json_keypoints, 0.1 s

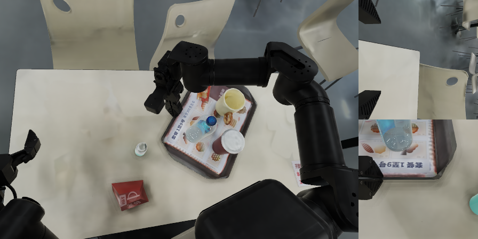R 390 -163 28, -37 -22 -90, 71 55 -43, 3. L 482 349 119, 79 -21 -58, -25 -97 1, 108. Camera 203 137 859, 17 -34 -92, -40 -88 25
{"right": {"points": [435.2, -137.4, 135.9, 382.2, -169.8, 32.6, 398.7, -157.0, 22.7]}, "left": {"points": [388.0, 373.9, 188.7, 466.2, 286.8, 119.6, 498.4, 410.5, 118.3]}}

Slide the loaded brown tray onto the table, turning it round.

{"right": {"points": [464.7, -176.5, 136.9, 408.0, -197.8, 32.9, 424.2, -189.9, 24.3]}}
